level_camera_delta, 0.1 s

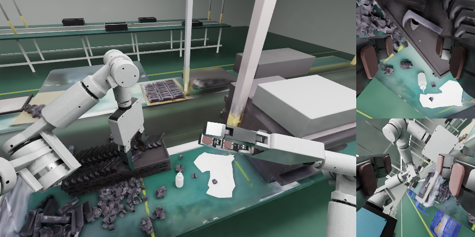R 80 338 361, -98 -10 19, 1 86 51, 101. L -186 621 507, 0 100 0, 36 0 93, 99. Base. Camera 789, 1 61 79, 100 -1 0

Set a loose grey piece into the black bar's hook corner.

L500493501500500500502 B500500500
